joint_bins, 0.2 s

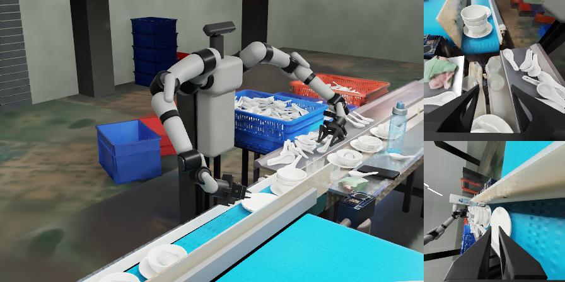R joints -43 79 -69 -76 101 27 -63, 422 -351 114, 47 80 -37, 11 -47 -88, 13. L joints -34 71 -52 -75 34 -41 -81, 402 298 106, -15 -77 -62, -98 20 -1, 61. Torso joints 710. Base. Camera 1207 -1575 835, -57 75 -34, 80 61 0

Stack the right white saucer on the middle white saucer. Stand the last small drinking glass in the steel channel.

128 128 128 128 128 129 128 34 128 128 128 128 128 129 128 176 128 128 128 128
